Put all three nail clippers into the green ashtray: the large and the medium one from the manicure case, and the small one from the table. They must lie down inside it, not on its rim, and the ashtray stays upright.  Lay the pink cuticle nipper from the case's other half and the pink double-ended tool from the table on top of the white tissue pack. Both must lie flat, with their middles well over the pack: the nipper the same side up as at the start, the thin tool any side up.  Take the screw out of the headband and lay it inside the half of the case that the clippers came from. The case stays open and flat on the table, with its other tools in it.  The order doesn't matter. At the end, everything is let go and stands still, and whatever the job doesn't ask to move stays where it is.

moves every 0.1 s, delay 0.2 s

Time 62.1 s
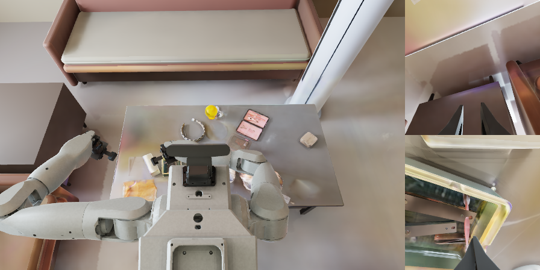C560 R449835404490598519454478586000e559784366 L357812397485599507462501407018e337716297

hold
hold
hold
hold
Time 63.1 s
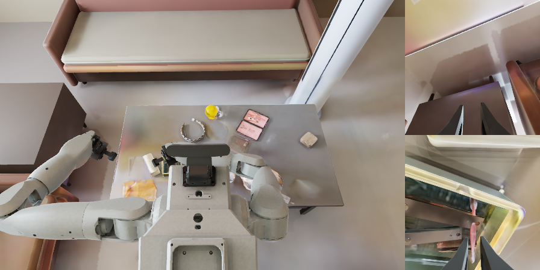C560 R450838403490598518454479586012e559788362 L357812397485599507462501407018e337716297

R499512494
R498508497
R498507499e494510488
R498507499e493512485
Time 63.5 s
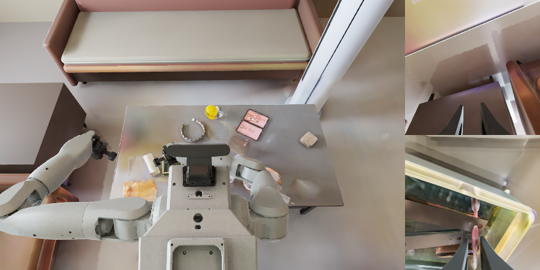C560 R451841404490598518454480587012e558791358 L357812397485599507462501407018e337716297

R498507494
R499504495
hold
hold
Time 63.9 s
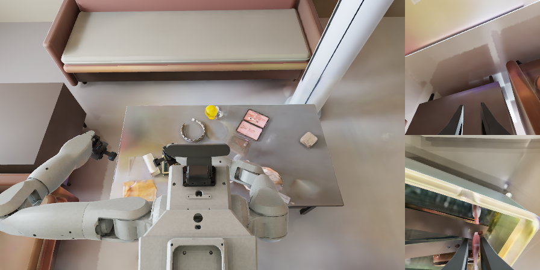C560 R451843404490598518455479587012e557794355 L357812397485599507462501407018e337716297

hold
R500500500500500500487
R500500500500500500487
R500500500500500500495
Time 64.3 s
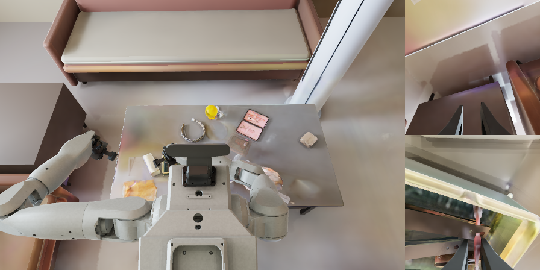C560 R451843404490598518455479587012e557794355 L357812397485599507462501407018e337716297

R500500500500500500495
R500500500500500500495
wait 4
R500497500
R501493500
R502491500
R502489501e500502497
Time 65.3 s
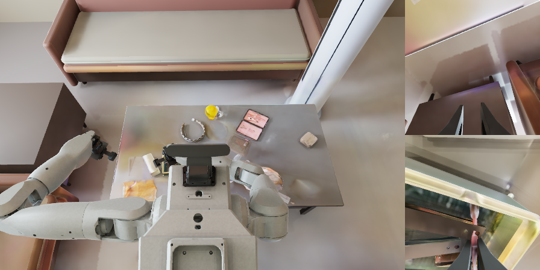C560 R451843404490598517454480587006e557794355 L357812397485599507462501407018e337716297

R502484502e499501498
R501480501
R501483498
R501484499
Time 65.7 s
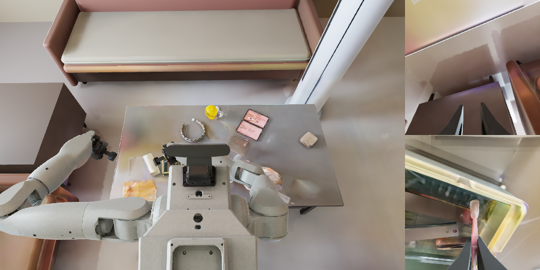C560 R451838404490598518454480587006e557794355 L357812397485599507462501407018e337716297

R501489502
R502495503
R502499502
R502501502
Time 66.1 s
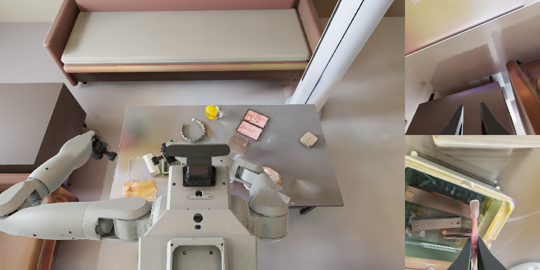C560 R450832403489598517453480586006e557793356 L357812397485599507462501407018e337716297

R502501502
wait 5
R488493495498493498495
R475487489495485497495
R456478484493475495495
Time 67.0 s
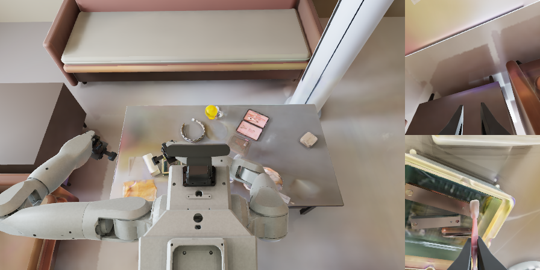C560 R451832403490598517453480586006e556792357 L357812397485599507462501407018e337716297

R440469480492469494495
R439472478493470494495e442462533
R443478480494473494495e444459530
R466495490497482495495e465469522
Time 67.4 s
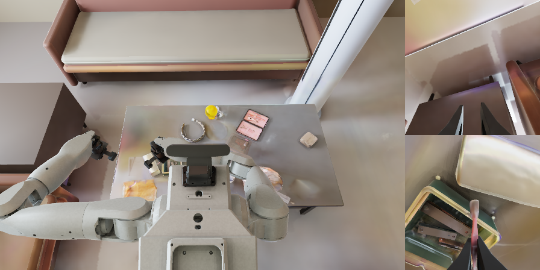C560 R437827396495600504427494568006e544785364 L357812397485599507462501407018e337716297

R484509501500493498495e484483511
R498515503
R504518500
R502511498e501496504
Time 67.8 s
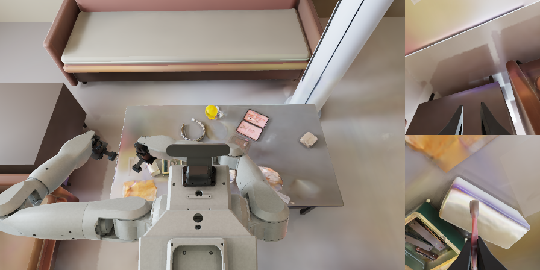C560 R424824393498600500414499552006e531775372 L357812397485599507462501407018e337716297

R499504497e500495505
hold
R499497504
R499498502
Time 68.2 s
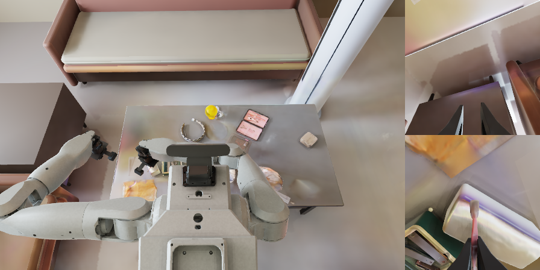C560 R425830391500600498414501551006e532775372 L357812397485599507462501407018e337716297

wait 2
R499505501
R499509502
R499511501
R500511500e500492506
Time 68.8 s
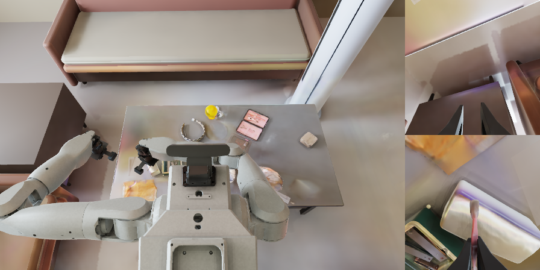C560 R425829392500600499415500552006e532775373 L357812397485599507462501407018e337716297

R500508497e500492507
R502503499
R500497503
R499498502
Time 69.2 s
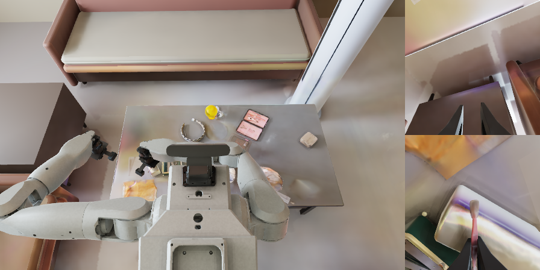C560 R425834391500600498414500551006e532774374 L357812397485599507462501407018e337716297

hold
hold
hold
R500500500500500500514
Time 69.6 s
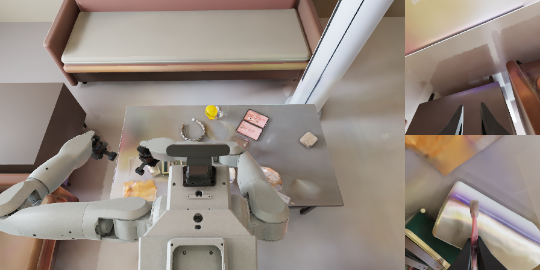C560 R425833392499600499414500552006e532773374 L357812397485599507462501407018e337716297

R500500500500500500510
R500499500500500500508
hold
hold
hold
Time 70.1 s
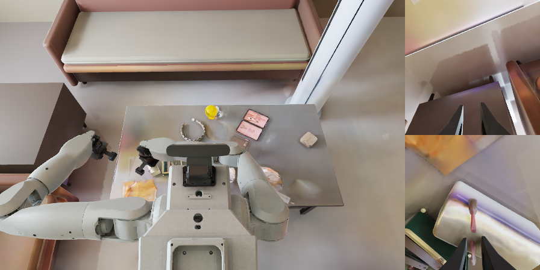C560 R425833392500600499414500552015e532773374 L357812397485599507462501407018e337716297

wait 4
R503488504500498500500
R506475508500497500500
R520473530502490501500
R535481550503484502500e534471526
R548496562503483501500e542472524
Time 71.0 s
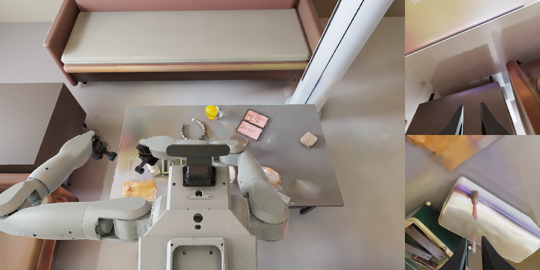C560 R426828393499600499412500547015e534770376 L357812397485599507462501407018e337716297

R553503568504484500500
R550507563503483501500
R546509557502482501500
R546511556502482501500
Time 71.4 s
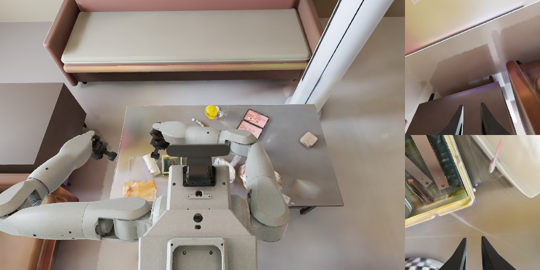C560 R442824417496600502403496524015e547761384 L357812397485599507462501407018e337716297

R546511556502483501500
R544509556502483502500
R543510555501484501500e512494502
R535518541501489500500e505500499
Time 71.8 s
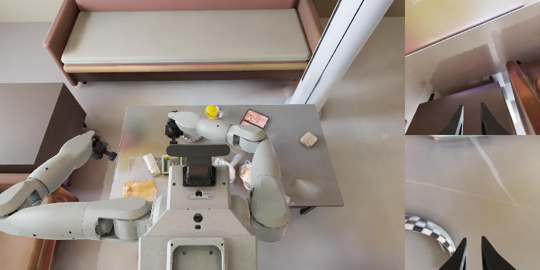C560 R457828437492600503400492497015e556757386 L357812397485599507462501407018e337716297

R523524525500493500500
R508522507499496501500
R500519498
R495515494
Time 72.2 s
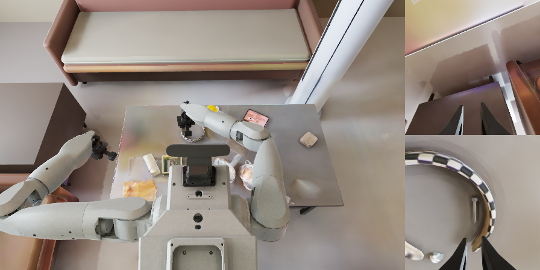C560 R471834455491599504402492484015e559755387 L357812397485599507462501407018e337716297

R496514495
R498514496
R501514497
R500510496
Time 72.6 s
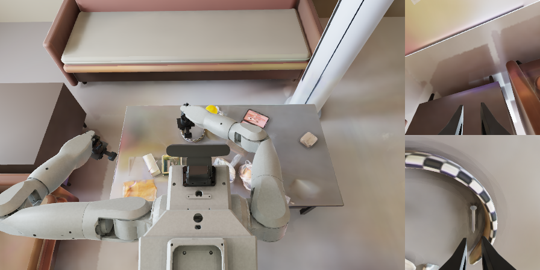C560 R470838454490599504402490482015e558757386 L357812397485599507462501407018e337716297

R499506495
R498504496
R499503497
R499503496
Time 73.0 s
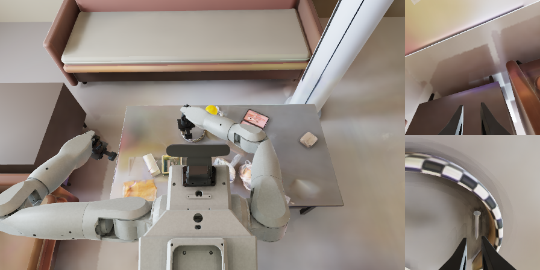C560 R470841454490599504402491483015e557758386 L357812397485599507462501407018e337716297

R499503496
R500503497
R500503498
hold
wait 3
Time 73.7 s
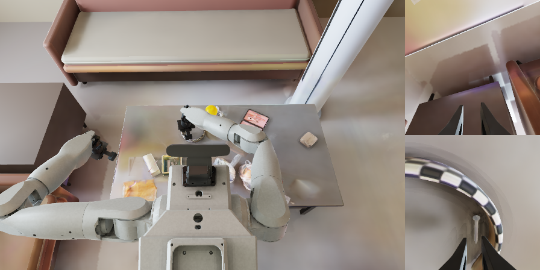C560 R470842453490599503402491482015e557758386 L357812397485599507462501407018e337716297

R499502500
R497505500
R497505499
R498506498
R500508499
R501506501
R501507500
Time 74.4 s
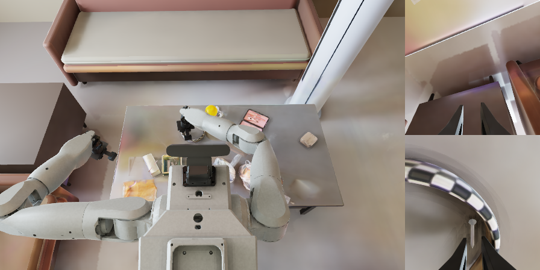C560 R469843453490599503402490482015e555759385 L357812397485599507462501407018e337716297

R500507500
R500506500
R500506499
R500507500
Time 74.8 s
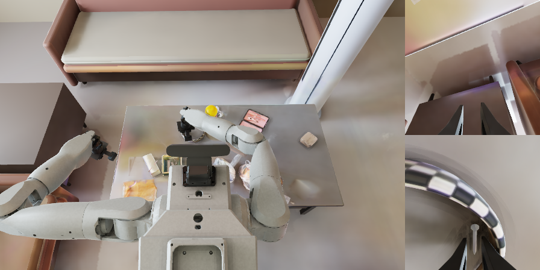C560 R469846453490599503402491482015e554760385 L357812397485599507462501407018e337716297

R500500500
R500500500
hold
R502501501
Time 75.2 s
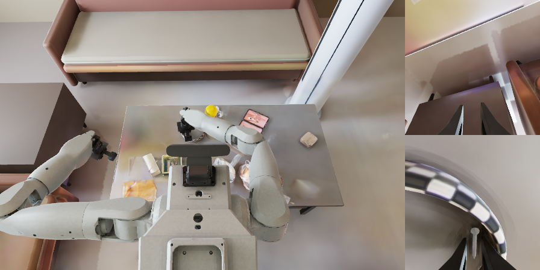C560 R469847453490599503402491481015e554760385 L357812397485599507462501407018e337716297

R501502500500500500485
R501503500500500500485
R501502500500500500496
R500502500
R500502499
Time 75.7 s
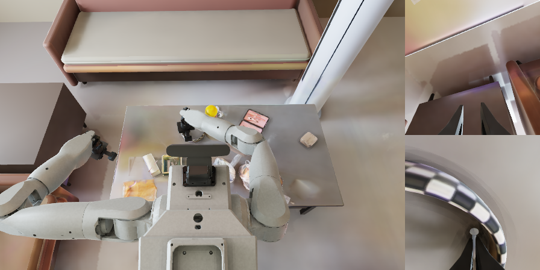C560 R469847453490599503402491481003e554760385 L357812397485599507462501407018e337716297

R500502499
R501502500
R500502500
R500502500
R501502500
R502487499
R503472500
R523459500500504500497
R547453506501509499497
R572461511502512498497
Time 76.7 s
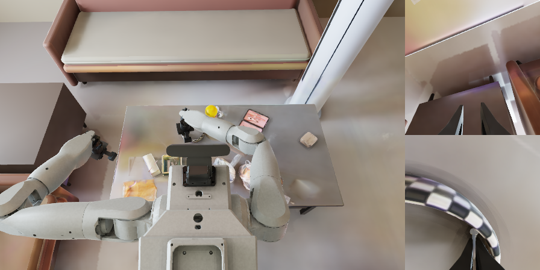C560 R469844449490600501402491480003e558759385 L357812397485599507462501407018e337716297

R585475510502514497497e572487490
R588486505501514498497e571491484
R588492500500515498497e568493479
R588494497500515498497e565494476
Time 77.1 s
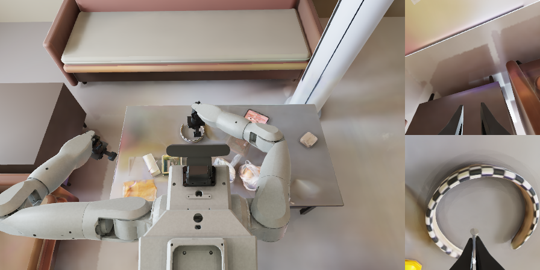C560 R486831452492600504401492492003e575754385 L357812397485599507462501407018e337716297

R590496497500515498497e562494473
R591495499500515498497e559493471
R591495499500515497497e555492470
R589496499499515497497e550492469
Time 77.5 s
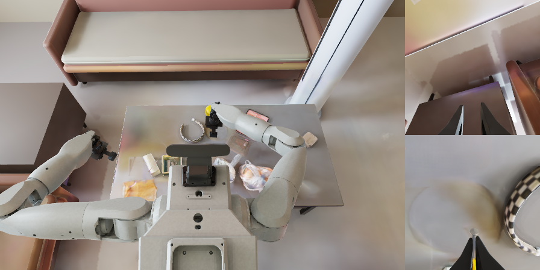C560 R517830451495600505401494510003e598752376 L357812397485599507462501407018e337716297

R585496498499515498497
R579497498500514498497
R575497498500513498497
R574499498499512499497
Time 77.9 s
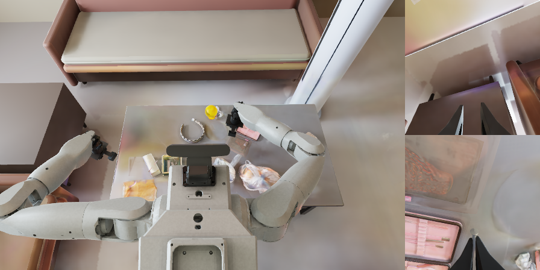C560 R549829451499600505404498529003e615750366 L357812397485599507462501407018e337716297

R573501499499512499497
R560511499500510499497e516503480
R545521499500508499497e508509485
R522527496499504499497
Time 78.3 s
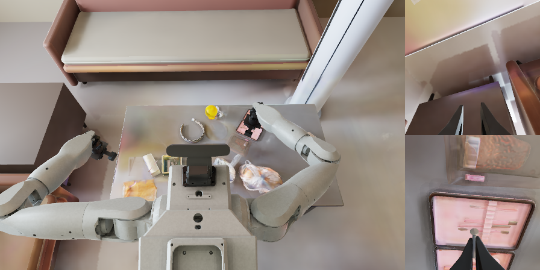C560 R572830450501600504410499543003e626747358 L357812397485599507462501407018e337716297

R504526495
R494517499
R494511502
R498504503
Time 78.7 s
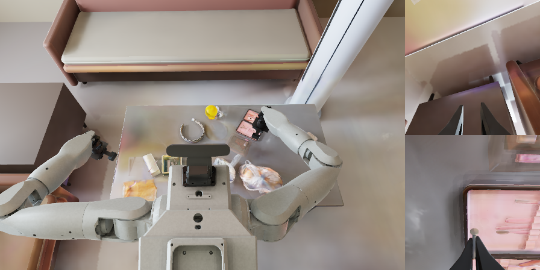C560 R587838449503600504414501550003e628750353 L357812397485599507462501407018e337716297

R501499502
R501498502
R501497502
R500497502
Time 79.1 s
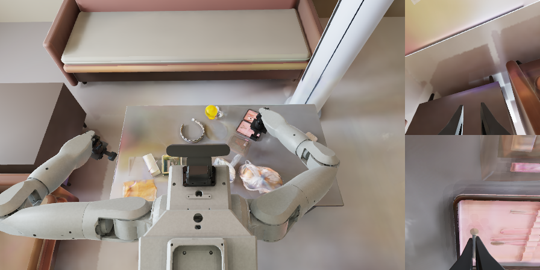C560 R584842449502600504413500549003e626751354 L357812397485599507462501407018e337716297

R500497501
R500498501
R501498501
R500498501
hold
R500504501
R501508502
R501510501
R498512499
R497509498
R498505498
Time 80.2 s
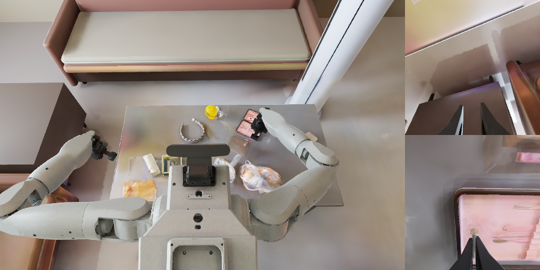C560 R585843450503600505413500550003e625752355 L357812397485599507462501407018e337716297

R499502499
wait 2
R500501499500500500514
R500501499500500500510
R500501500500500500508
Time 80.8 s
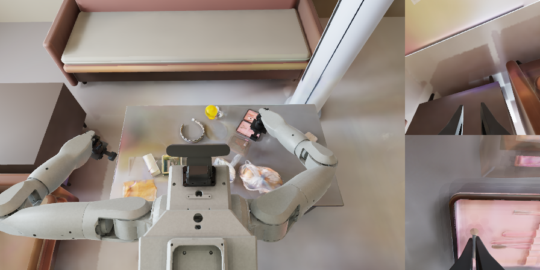C560 R585844450502600505413500550004e625753355 L357812397485599507462501407018e337716297

hold
hold
hold
hold
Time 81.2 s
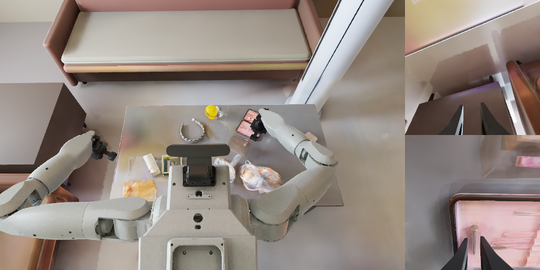C560 R585845450502600504413500550012e625752355 L357812397485599507462501407018e337716297

hold
R499491500
R500481500
R501478501
R502479502
R504485504
R504492503
R502497501
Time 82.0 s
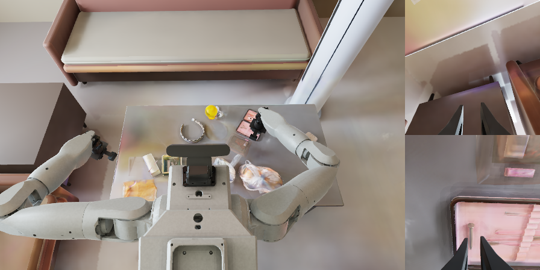C560 R583840449502600503413500549012e626751354 L357812397485599507462501407018e337716297

R501497501
R501497501
R501498501
R501498501
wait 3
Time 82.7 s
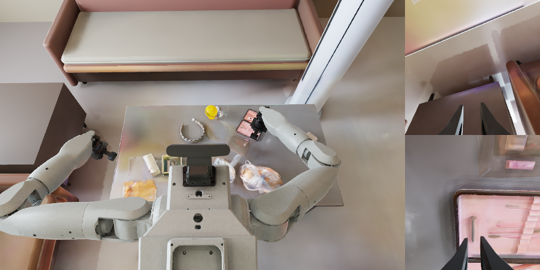C560 R584839449502600504413500549012e627750354 L357812397485599507462501407018e337716297

hold
hold
R498496514500500500540
R497492529501501499540
R495485551503503498540
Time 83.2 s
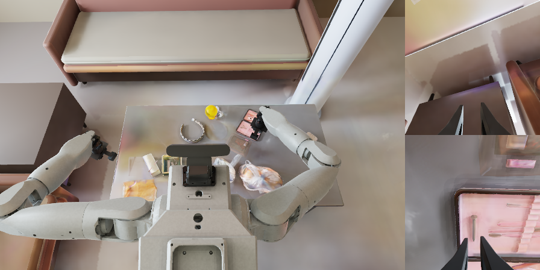C560 R585839450502600504413500549019e626750355 L357812397485599507462501407018e337716297

R486481565504503499540
R483488561504502500533
R486496552503501499517
R491509528502501499505
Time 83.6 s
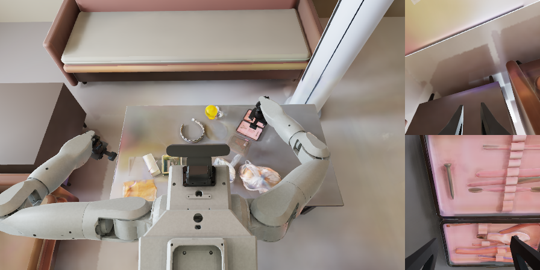C560 R585834468505600506415501553079e616750365 L357812397485599507462501407018e337716297

R494516509
R498519497
R503519495
R502516497
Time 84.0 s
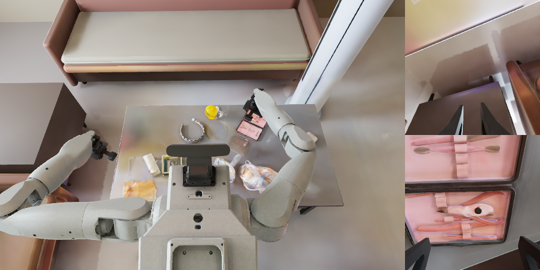C560 R580834480505599510416498554088e605751373 L357812397485599507462501407018e337716297

R500514499
R497510499
R496507498
R498505498
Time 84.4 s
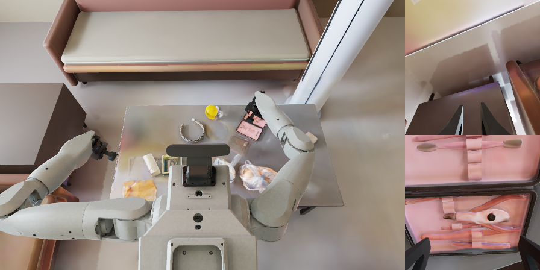C560 R583838479506599510416499555088e604753373 L357812397485599507462501407018e337716297

R498504498
R498503498
R498503498
R499503499
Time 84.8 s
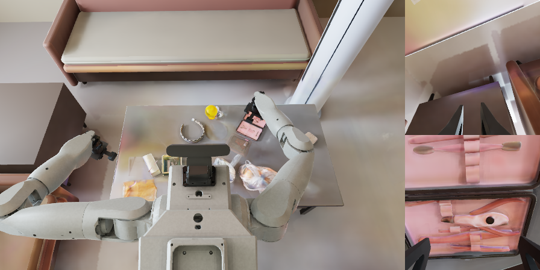C560 R583839479506599510416500555088e604753373 L357812397485599507462501407018e337716297

R500501499
hold
hold
hold
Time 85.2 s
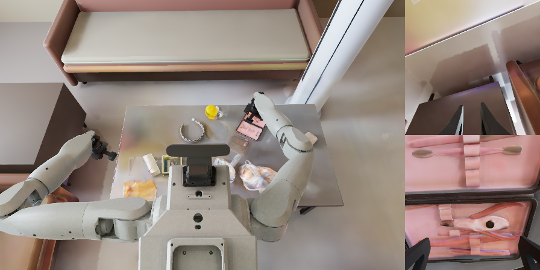C560 R582840479506599509416500555088e603753373 L357812397485599507462501407018e337716297

R499501498
R497502495
R496503494
R499505496
R503506498
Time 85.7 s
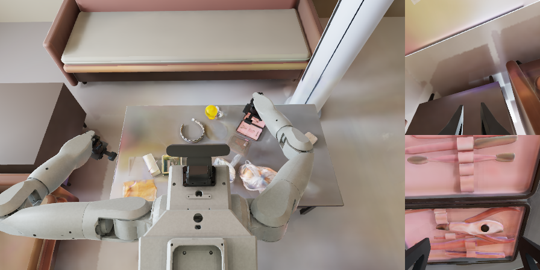C560 R580840478505599510416499554088e603754373 L357812397485599507462501407018e337716297

R504506499
R502507499
R501507500
R501507500
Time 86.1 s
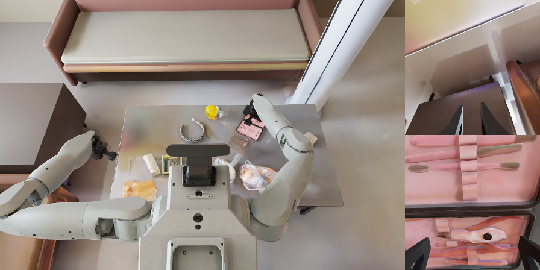C560 R580842477505599509416500554088e604754372 L357812397485599507462501407018e337716297

R499507500
R498507500
R499506500
R499504500
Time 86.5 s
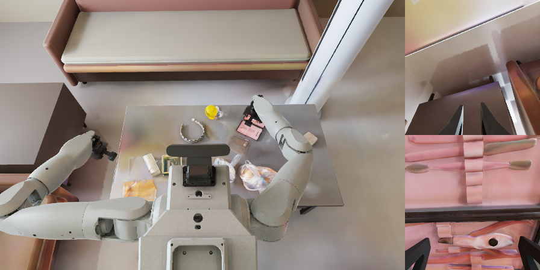C560 R581844477506599509416500554088e603755372 L357812397485599507462501407018e337716297

hold
hold
hold
R499500500500500501460
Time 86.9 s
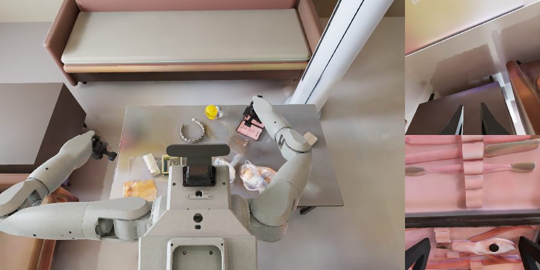C560 R581846477506599509416500555089e602756372 L357812397485599507462501407018e337716297

R499500500500500501460
R499500500500500500460
R499500500500499500460
R499500500500500500460
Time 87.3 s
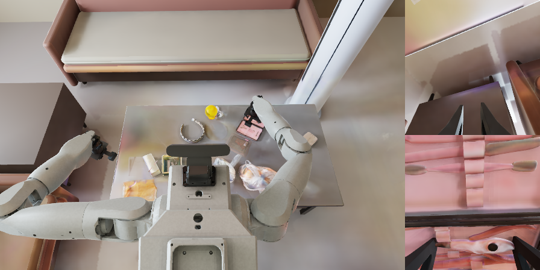C560 R582846477506599509416500555075e602756372 L357812397485599507462501407018e337716297

R499500500500500500460
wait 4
R502497503
R503493506
R503482506
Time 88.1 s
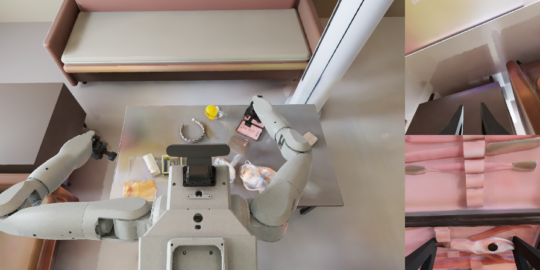C560 R582846477506599509416500554075e602756372 L357812397485599507462501407018e337716297

R503473505
R491458498500498500490
R479447493501496501490
R460455485502492501490
